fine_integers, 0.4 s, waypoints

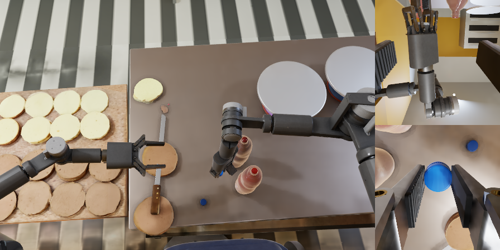R 361 -69 213, -4 1 -100, -62 78 4, 26. L 397 129 340, 1 -98 -18, 100 2 -1, 73. Camera 67 58 1326, 41 -1 -91, -5 -100 -1
36080,-6933,21312,10283,-29284,-424,2567,39673,12949,34033,13247,13515,-11140,7278

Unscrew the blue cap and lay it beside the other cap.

34639,-1485,5340,14690,-27700,63,0,39680,12954,34026,13247,13529,-11140,7432
